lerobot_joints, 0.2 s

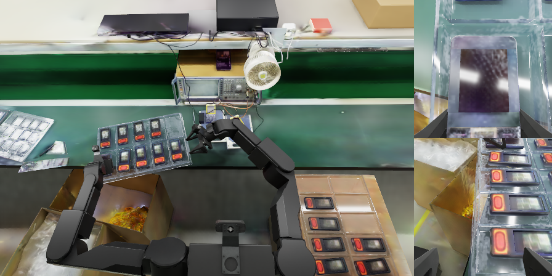R joints -85 2 71 -49 -91 59 49, 489 163 899, -23 85 -48, 96 26 0, 70. L joints 55 -83 -56 88 86 18 -55, 444 582 781, 56 15 -82, 24 -97 -1, 54. Camera -123 48 1860, 56 3 -83, 2 -100 -3
{"right_j1.pos": -84.7, "right_j2.pos": 2.2, "right_j3.pos": 70.8, "right_j4.pos": -49.3, "right_j5.pos": -91.3, "right_j6.pos": 58.7, "right_j7.pos": 49.1, "right_grip.pos": 70, "left_j1.pos": 55.2, "left_j2.pos": -83.2, "left_j3.pos": -55.5, "left_j4.pos": 88.3, "left_j5.pos": 85.9, "left_j6.pos": 17.9, "left_j7.pos": -54.6, "left_grip.pos": 54}

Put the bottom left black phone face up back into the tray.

{"right_j1.pos": -84.7, "right_j2.pos": 2.2, "right_j3.pos": 70.8, "right_j4.pos": -49.3, "right_j5.pos": -91.3, "right_j6.pos": 58.7, "right_j7.pos": 49.1, "right_grip.pos": 70, "left_j1.pos": 55.2, "left_j2.pos": -83.0, "left_j3.pos": -56.0, "left_j4.pos": 88.1, "left_j5.pos": 86.6, "left_j6.pos": 17.6, "left_j7.pos": -54.9, "left_grip.pos": 42}
